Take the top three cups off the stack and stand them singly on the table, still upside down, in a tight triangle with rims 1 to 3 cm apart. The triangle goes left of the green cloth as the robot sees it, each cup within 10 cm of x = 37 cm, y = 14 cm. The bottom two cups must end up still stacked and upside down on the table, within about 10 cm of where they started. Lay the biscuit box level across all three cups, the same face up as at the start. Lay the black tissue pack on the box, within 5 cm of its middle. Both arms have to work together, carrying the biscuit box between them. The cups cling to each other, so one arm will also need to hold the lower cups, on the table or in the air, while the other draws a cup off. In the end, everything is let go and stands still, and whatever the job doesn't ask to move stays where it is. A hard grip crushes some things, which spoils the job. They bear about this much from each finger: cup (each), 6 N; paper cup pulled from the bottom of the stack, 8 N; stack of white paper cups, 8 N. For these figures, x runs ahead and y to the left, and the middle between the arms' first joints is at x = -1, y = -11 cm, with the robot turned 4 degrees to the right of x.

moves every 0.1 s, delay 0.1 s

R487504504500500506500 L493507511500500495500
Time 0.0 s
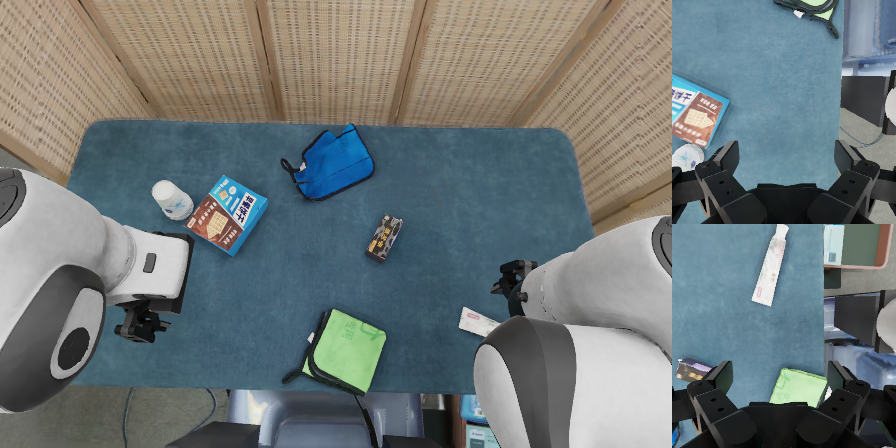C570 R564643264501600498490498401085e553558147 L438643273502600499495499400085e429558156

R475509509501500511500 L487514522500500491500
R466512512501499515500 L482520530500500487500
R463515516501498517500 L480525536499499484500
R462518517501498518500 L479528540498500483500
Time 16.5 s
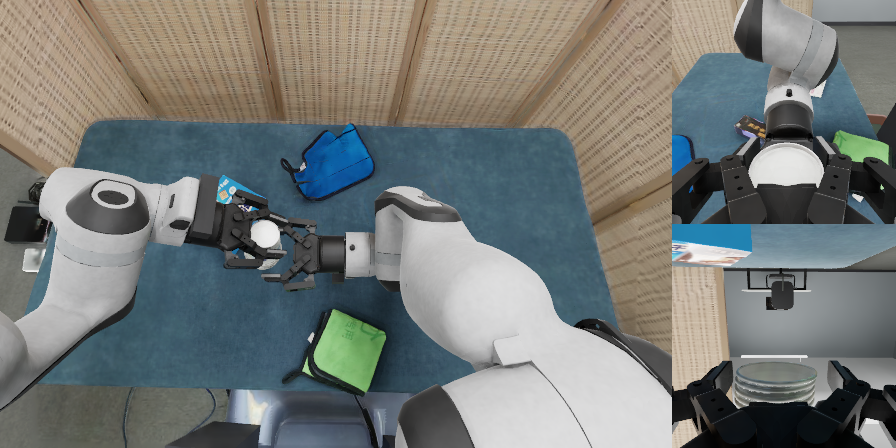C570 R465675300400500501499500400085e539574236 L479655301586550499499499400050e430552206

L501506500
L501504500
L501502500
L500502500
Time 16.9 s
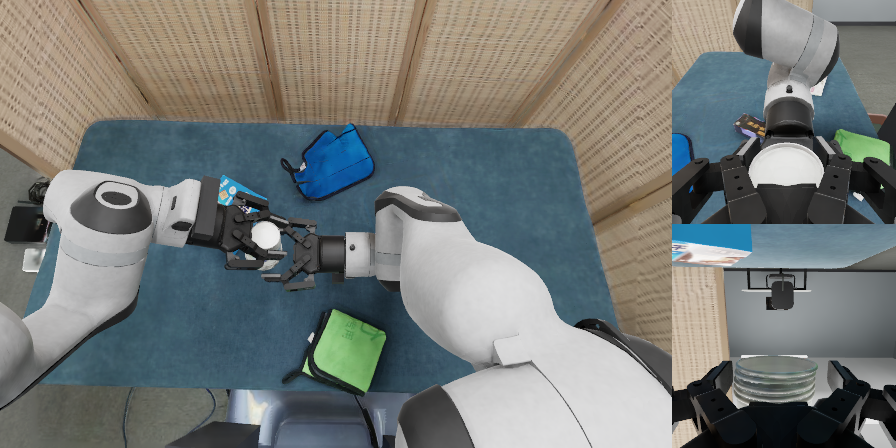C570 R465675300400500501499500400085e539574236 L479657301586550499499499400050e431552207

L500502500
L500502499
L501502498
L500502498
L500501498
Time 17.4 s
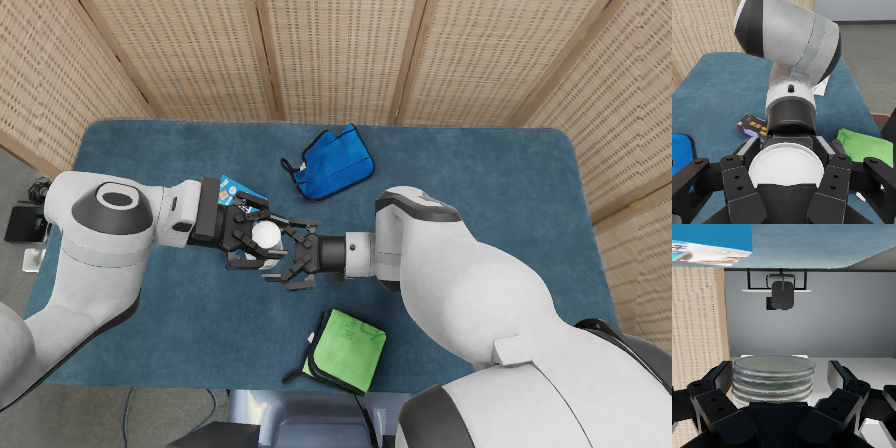C570 R465675300400500501499500400085e539574236 L479657301586550500500500400050e431552207

hold
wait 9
L503499498
L505499496
L508500495
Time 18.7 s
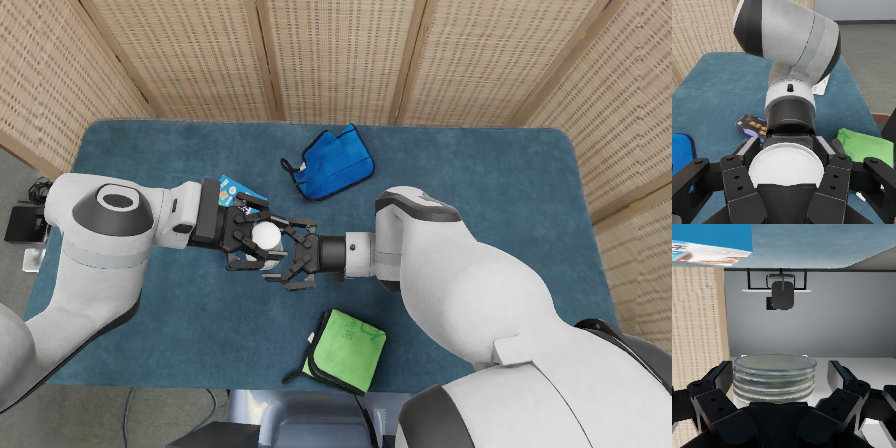C570 R465675300400500501499500400085e539574236 L479657301586550500500500400050e431552206

L507500495
L506500496
L504500498
L502501499
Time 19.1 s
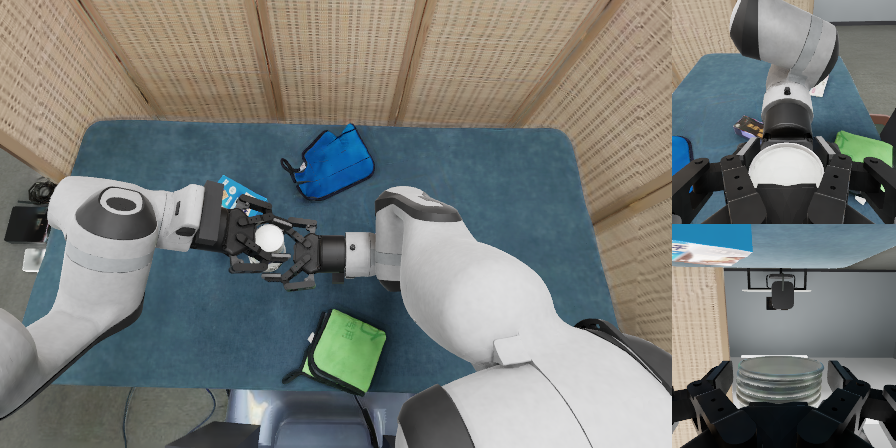C570 R465675300400500501499500400085e539574236 L481657300587550500500500400050e431552206

L502501499
L502501499
L502501499
hold
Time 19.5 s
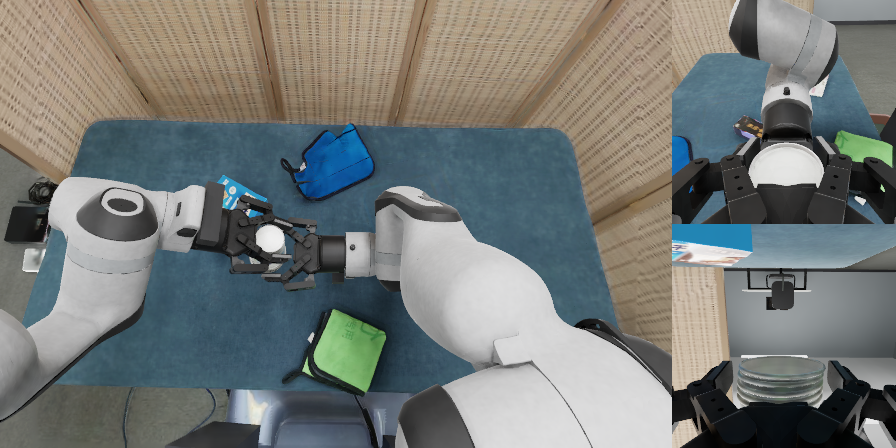C570 R465675300400500501499500400085e539574236 L481657300586550500500500400050e431551205

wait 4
L498499500
L498499500
L498499500
L498500500
L498500500
hold
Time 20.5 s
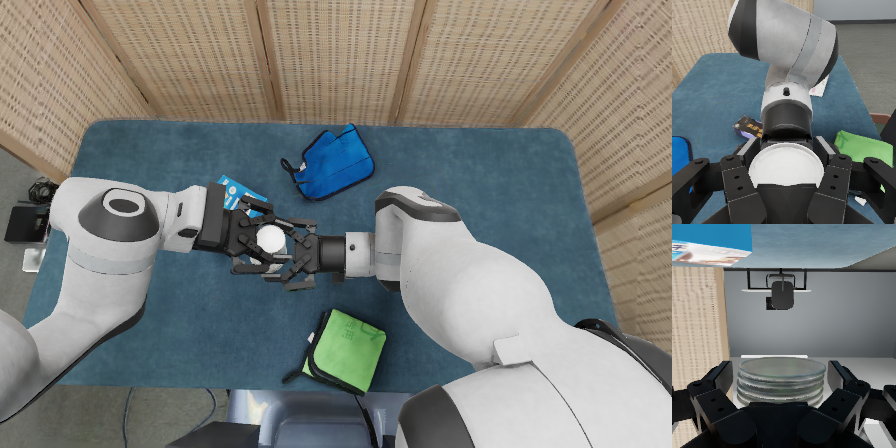C570 R465675300400500501499500400085e539574236 L481657299586550500500501400050e431551205

hold
hold
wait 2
L498498500500501494500
L496497500500501489500
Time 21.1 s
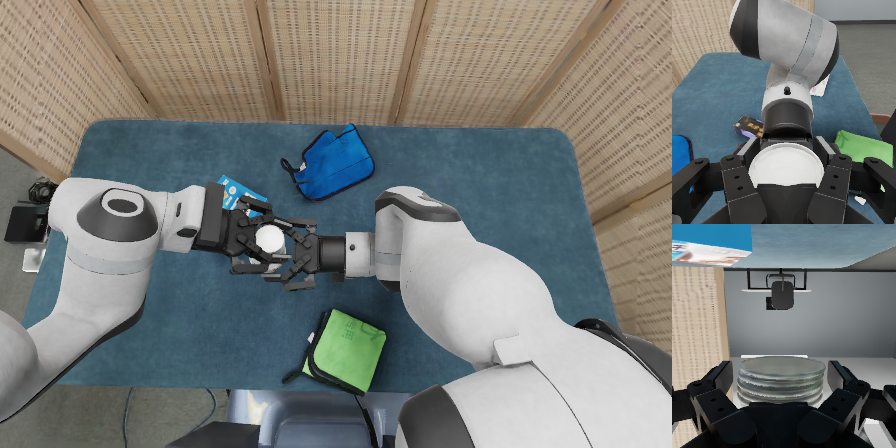C570 R465675300400500501499500400085e539574236 L481657300586550501501500400050e431551205

L494496501500501483500
L492498504501501481500
L493502505501501485500
L496504506502501490500
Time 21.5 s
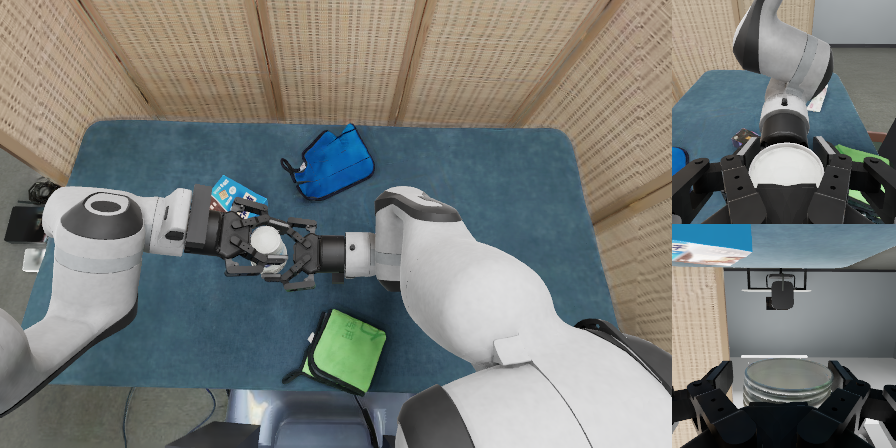C570 R465675300400500501499500400085e539574236 L480655298592539500501499400050e430552207

L499503507502502494500
L501501507502502496500
L501500507502502497500
L501500507502501497500
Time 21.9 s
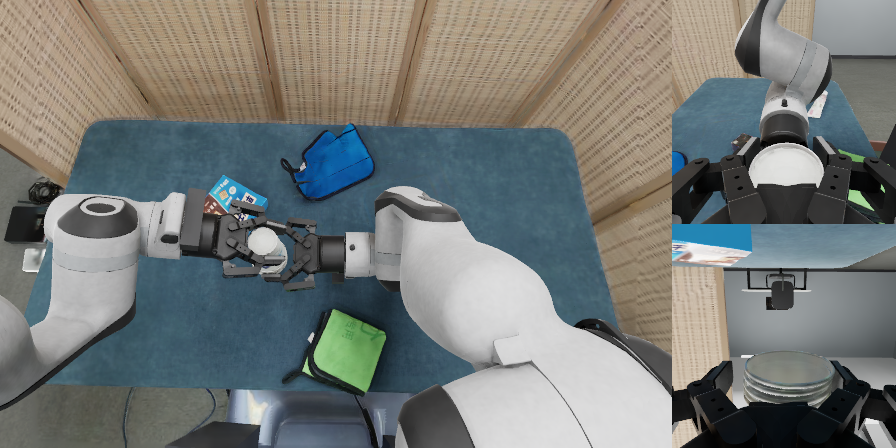C570 R465675300400500501499500400085e539574236 L479656298594535500501499400050e429553211

L500501506
L500502505
L500502502
hold
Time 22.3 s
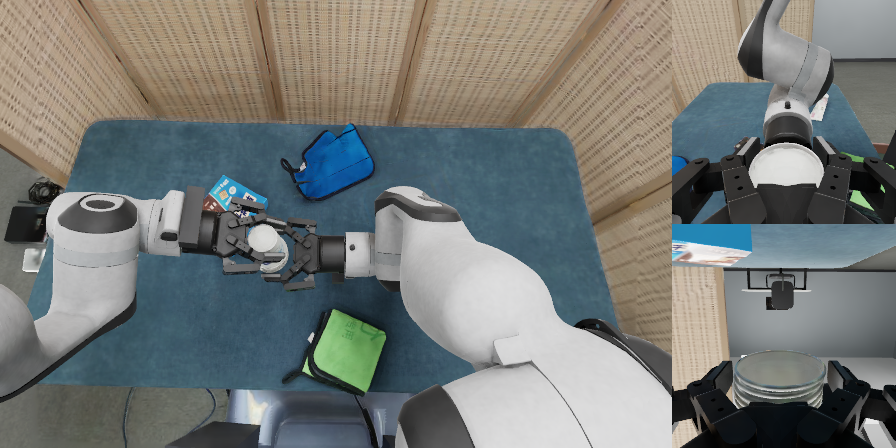C570 R465675300400500501499500400085e539574236 L479656300595532500500500400050e429553213

hold
L502499499
L501499499
hold
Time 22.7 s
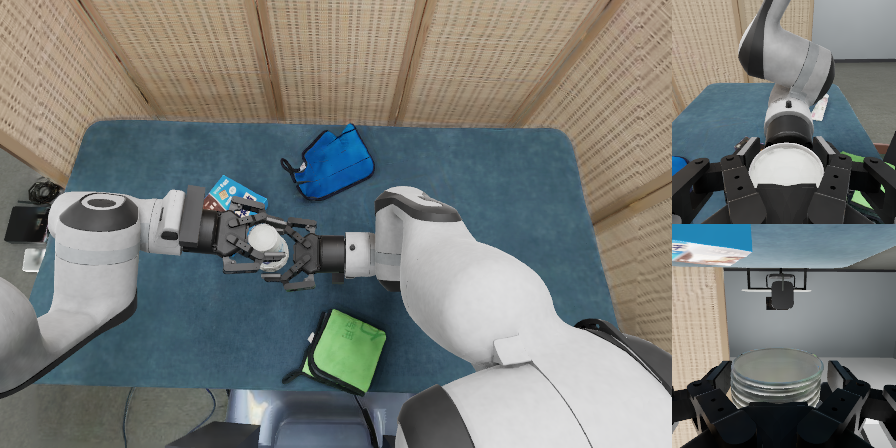C570 R465675300400500501499500400085e539574236 L479656300595532500500500400050e429554214

hold
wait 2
L503498498
L506497498
L508496497
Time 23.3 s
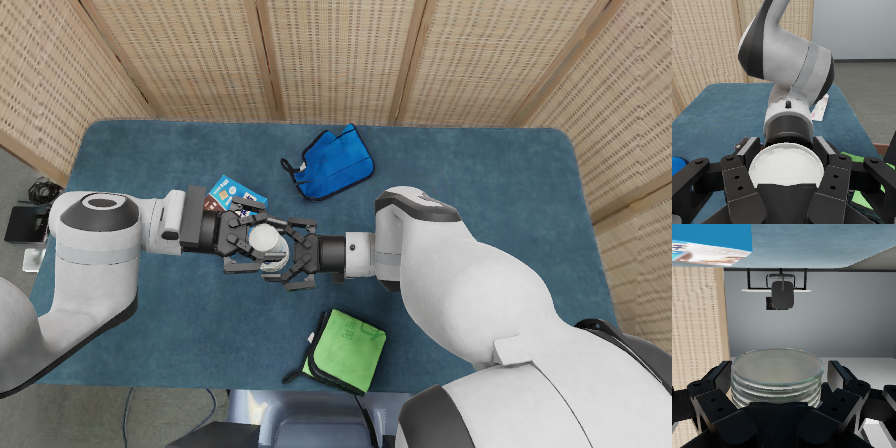C570 R465675300400500501499500400085e539574236 L479656300595532500500500400050e429553214

L507497497
L505498497
L502499497
L501500498
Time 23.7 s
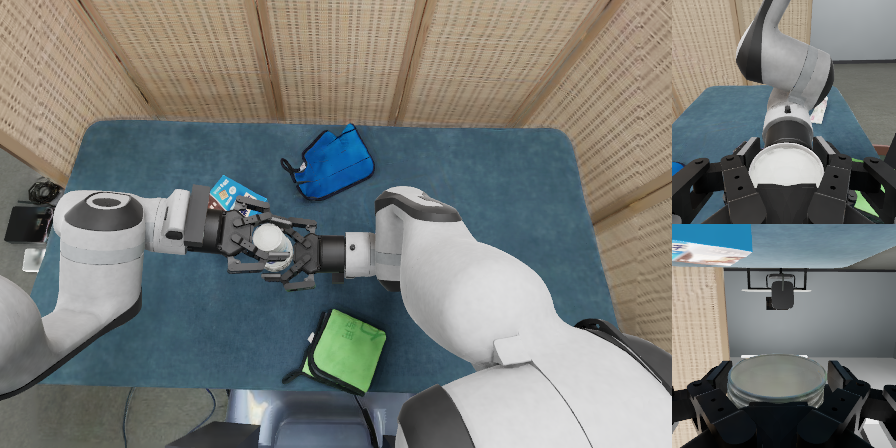C570 R465675300400500501499500400085e539574236 L481655300595531499499501400050e430553213

L501500498
L501500498
L500501498
L500501498
hold
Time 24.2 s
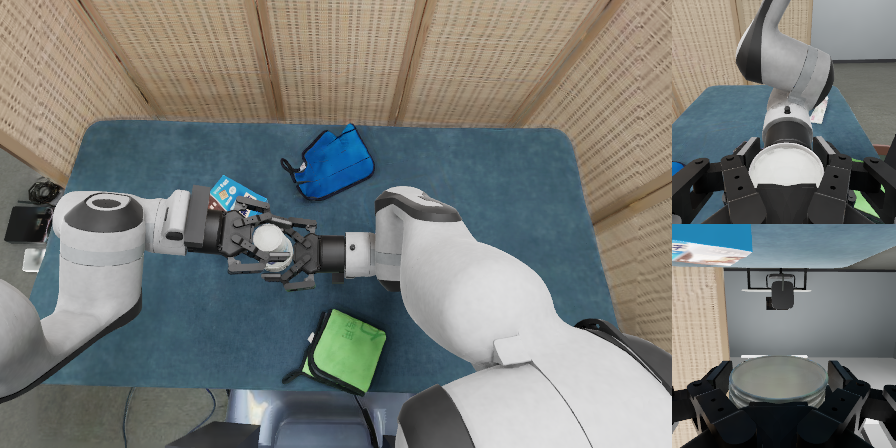C570 R465675300400500501499500400085e539574236 L481655300595532500500501400050e430553212

hold
hold
hold
hold
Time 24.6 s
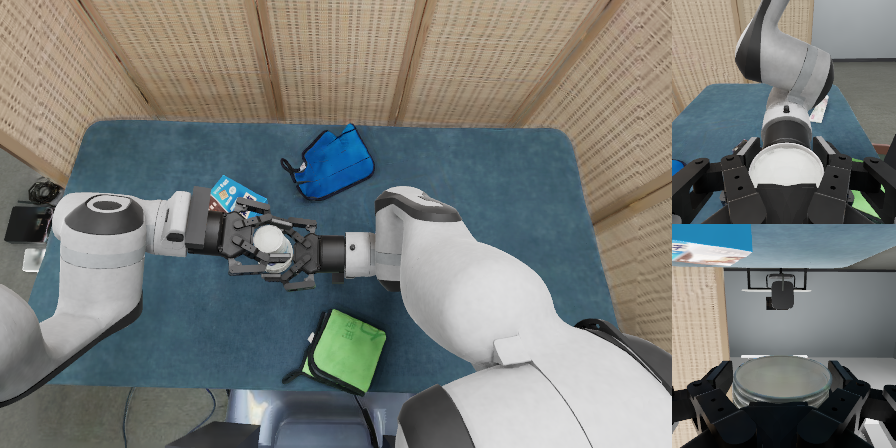C570 R465675300400500501499500400085e539574236 L481655299595533500500500400050e430553212

hold
hold
L497500500
L498500500
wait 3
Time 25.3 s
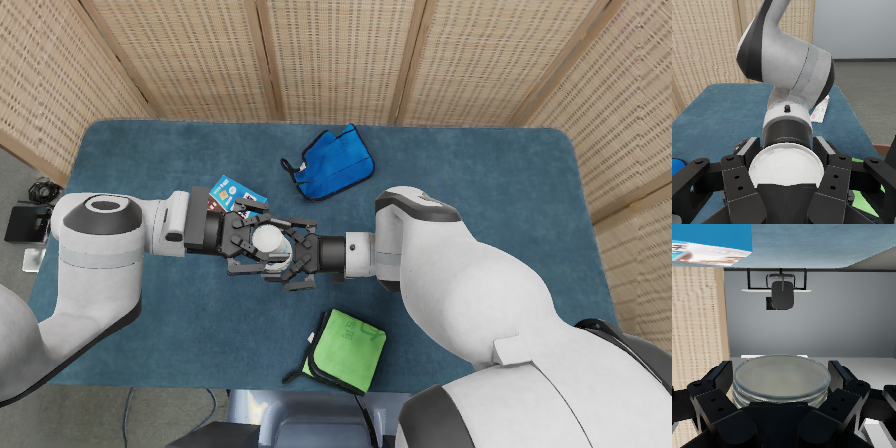C570 R465675300400500501499500400085e539574236 L481655300595533501501500400050e430553212

hold
R500500500500500500484
R500500500500500500484
R500500500500500500488
hold
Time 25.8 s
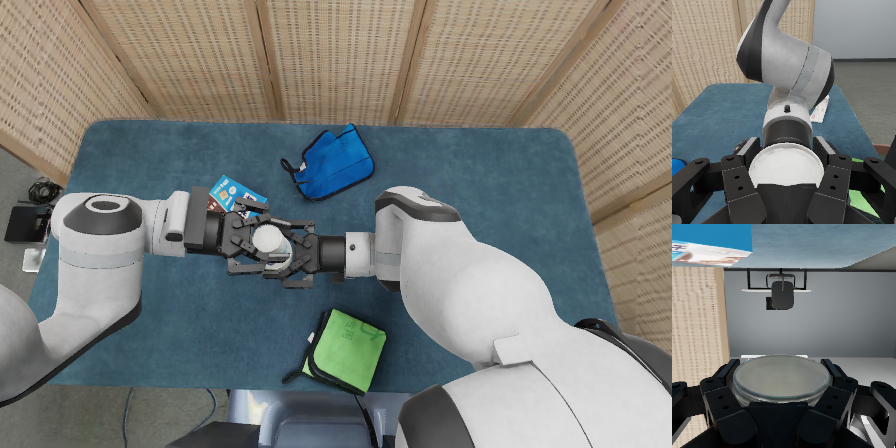C570 R465675300400500501499500400070e539574236 L481655300595533501501500400050e430553212

hold
hold
hold
hold
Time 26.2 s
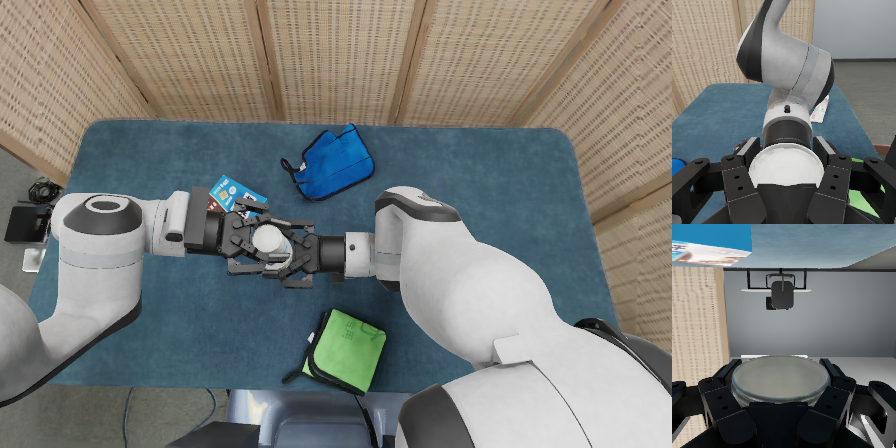C570 R465675300400500501499500400070e539574236 L481655300595533501501500400050e430553212

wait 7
L499500504
L499500508
L499500508
L499501508
L499501507
L499502507
L499500507
L499499507
L499496507
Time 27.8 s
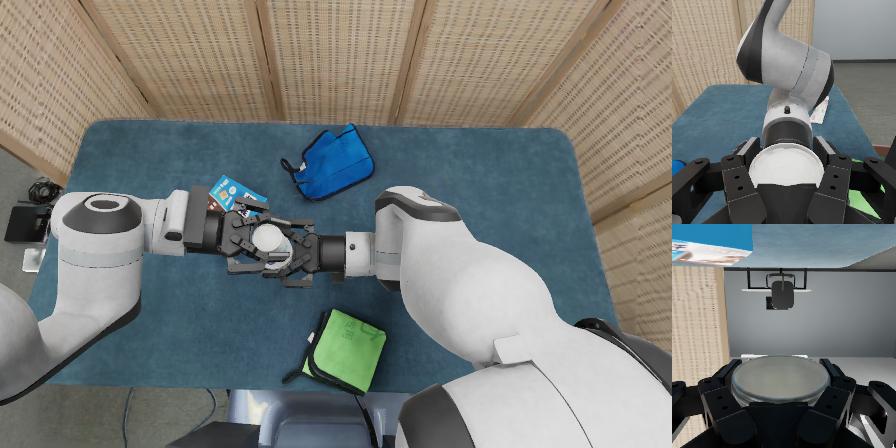C570 R465675300400500501499500400070e539574236 L481655300595532500500500400050e430553212

L499494506
L499489506
R499500498 L499484506
R499500498 L499475506
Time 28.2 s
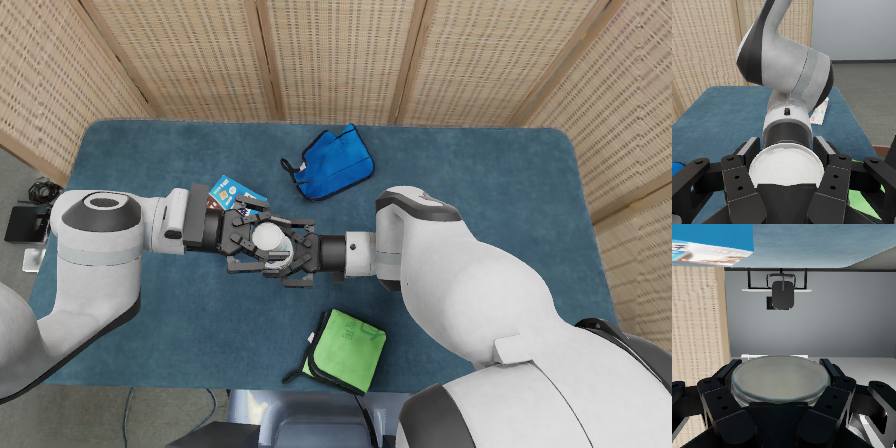C570 R466675300400500501499500400070e539574236 L481654300595532500500500400050e430553212

R499500498 L499467504
R499500498 L499454503
R499500498 L499444502
R499500498 L493436501
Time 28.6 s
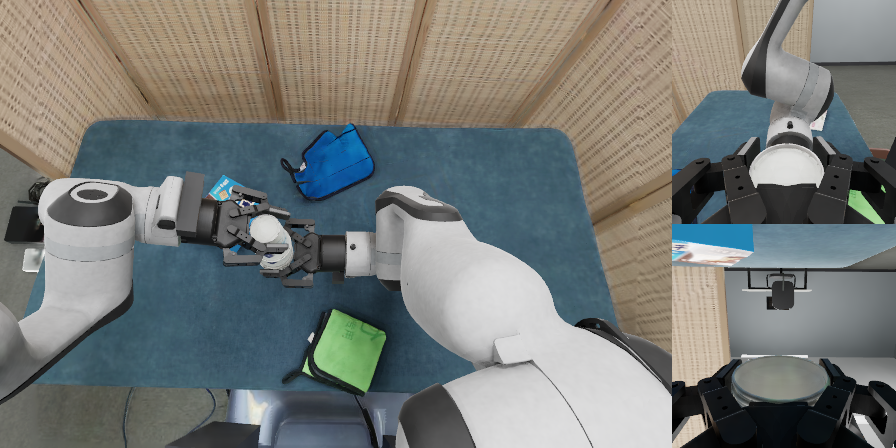C570 R466675300400500501499500400070e539574236 L481646302595531500499500400050e429552207

L488431499
L489450498
L492470498
L496488498
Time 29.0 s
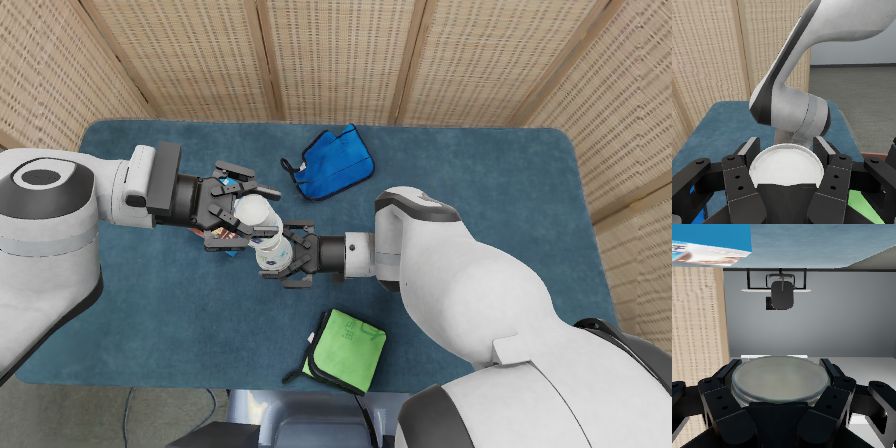C570 R465675300400500500500500400070e539574236 L479628302595532500500501400050e429550198

L499498498
hold
hold
hold
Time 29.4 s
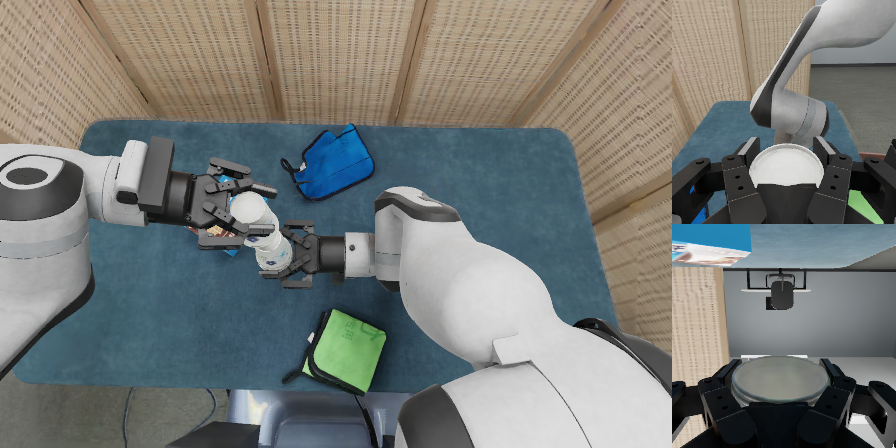C570 R465675300400500500500500400070e539574236 L478626302595532500500500400050e429550196

hold
hold
hold
L491500488
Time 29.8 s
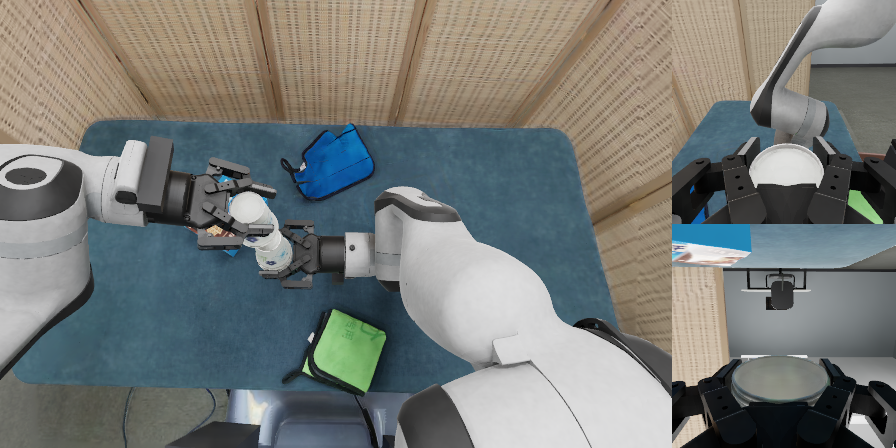C570 R465675300400500500500500400070e539574236 L478626302595532500500500400050e428550196

L481500477
L476499473
L471501467
L469505464
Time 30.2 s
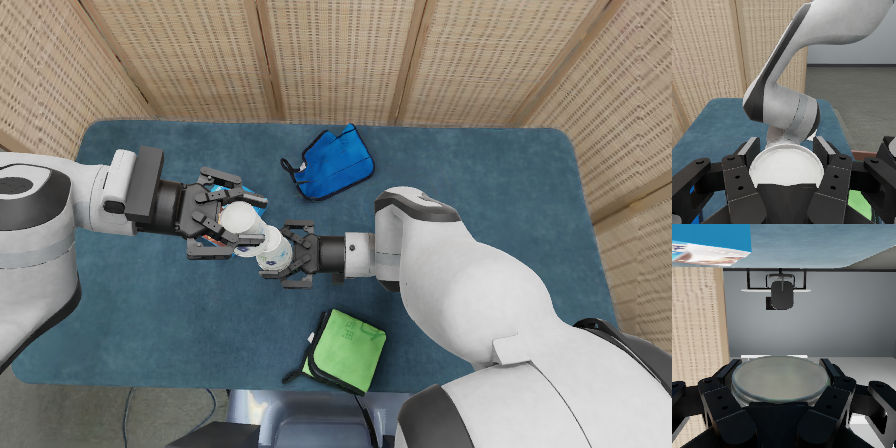C570 R465675300400500500500500400070e539574236 L474627297594533499499498400050e428550193

L468508463
L470516465
L472523467503500500500
L475528469503500500500
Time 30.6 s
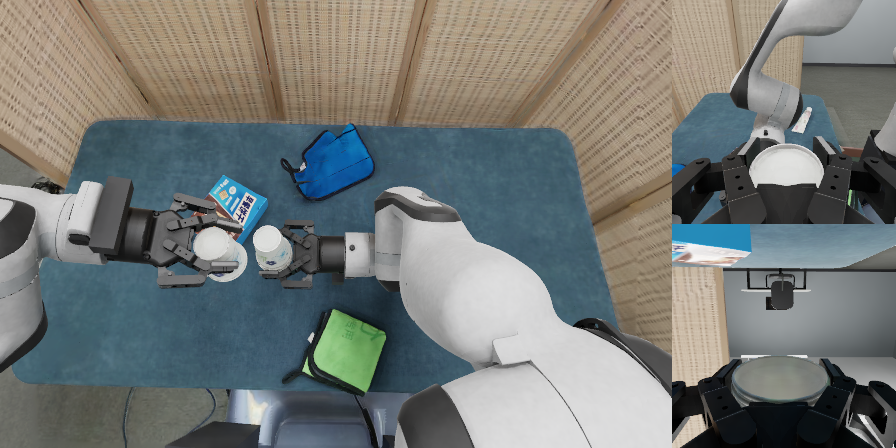C570 R465675300400500500500500400070e539574236 L464631287594533499500497400050e426550187

L479534474503500500500
L481537478503500499500
L483539481503500499500
L485544486503499500500
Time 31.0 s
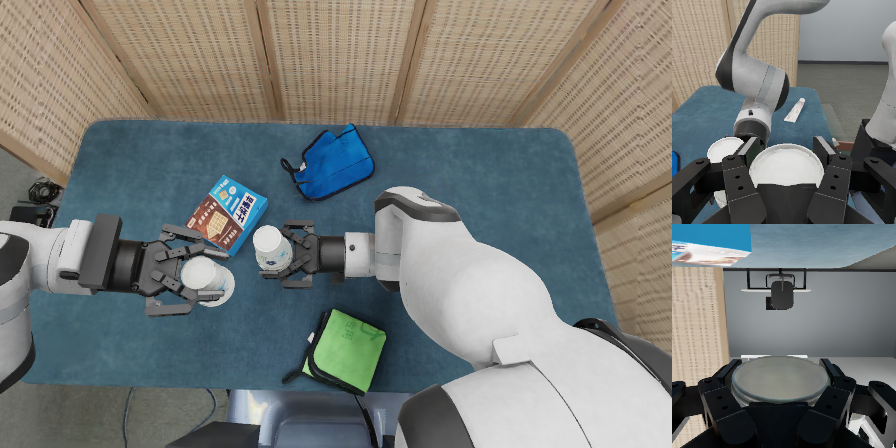C570 R465675300400500500500500400070e539574236 L458640279594533498499497400050e425550187

L486548489
L487551492503499501500
L488554495503499501500
L488556497
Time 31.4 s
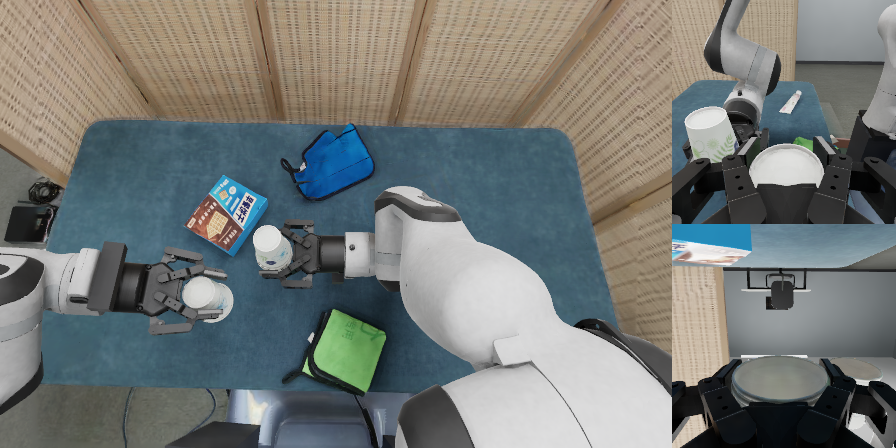C570 R465675300400500500500500400070e539574236 L456652274595532498499498400050e424551193

L489555499
L491556502
L492556504503498501500
L493555506503498500500
